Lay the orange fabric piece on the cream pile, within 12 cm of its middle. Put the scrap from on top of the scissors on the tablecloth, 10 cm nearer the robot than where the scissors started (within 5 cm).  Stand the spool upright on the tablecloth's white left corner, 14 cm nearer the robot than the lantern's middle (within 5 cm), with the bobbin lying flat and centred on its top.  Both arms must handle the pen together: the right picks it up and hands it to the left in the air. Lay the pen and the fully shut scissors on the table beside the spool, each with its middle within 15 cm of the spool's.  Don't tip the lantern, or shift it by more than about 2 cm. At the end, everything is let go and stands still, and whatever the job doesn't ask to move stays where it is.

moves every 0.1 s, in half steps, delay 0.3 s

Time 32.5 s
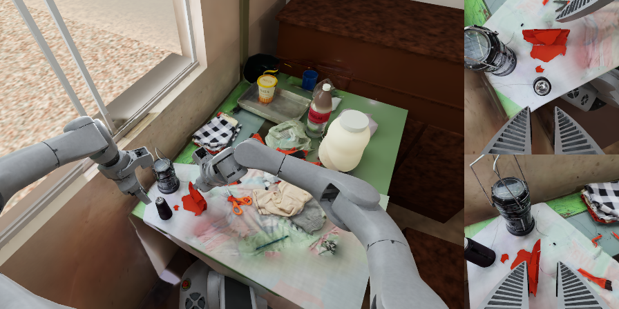C551 R467724400466585540577500564044e564654328 L423715378513599507555499417034e395590301

R492524501498504500500
R494520500
R494518500498502500500
R496516500
R496514500500502498500
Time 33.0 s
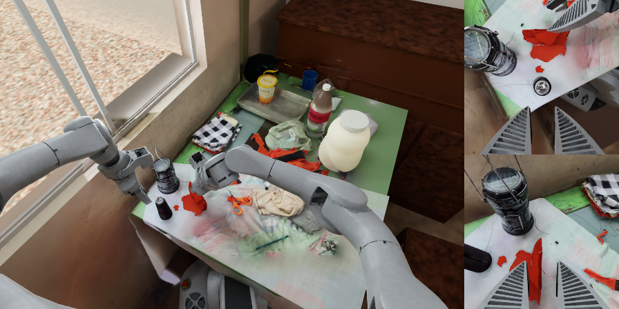C551 R464731401469586541580500560044e558656326 L423715378513599507555499417034e395590301

R496514500
R494514498498502500500
R496510498
R498506498
R498504498e504492504
